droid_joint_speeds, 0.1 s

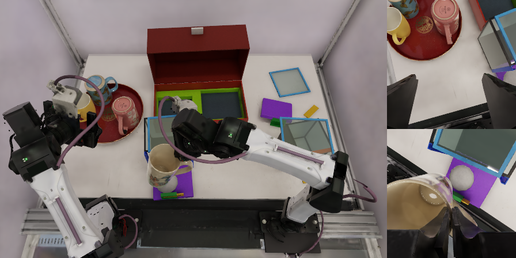R joints 69 90 95 -54 9 41, 150 68 260, 38 54 -75, 47 -81 -34, 6. L joints 32 51 77 -66 36 29, 205 334 318, 81 -20 -55, -26 -97 -3, 86. Camera -174 9 981, 49 2 -87, 1 -100 -1

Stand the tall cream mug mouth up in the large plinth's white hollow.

[0.10, 0.40, 0.09, 0.21, 0.13, -0.18, 0.99, 0.05, -0.02, -0.03, 0.02, 0.08, 0.01, 0.01]
